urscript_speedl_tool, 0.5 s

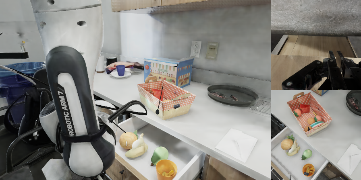R -126 500 402, 21 96 17, -70 2 71, 10. Camera 589, 0 36 93, 100 1 0

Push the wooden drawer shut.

speedl(in_tool([-0.107, -0.001, 0.032, 0.00, -0.09, 0.00]), a=5)
rq_move(227)
